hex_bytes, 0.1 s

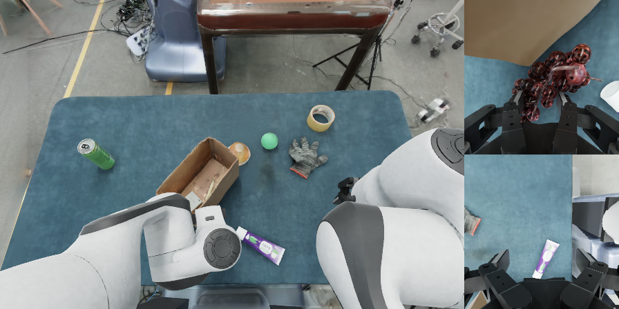R 225 549 80, -1 100 -6, -5 -6 -100, 85. L -89 791 66, -19 97 12, 96 17 21, 41. Camera 847, -2 91 41, 100 2 0

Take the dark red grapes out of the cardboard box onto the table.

8008008008008008000007FE80181B800800800FC6
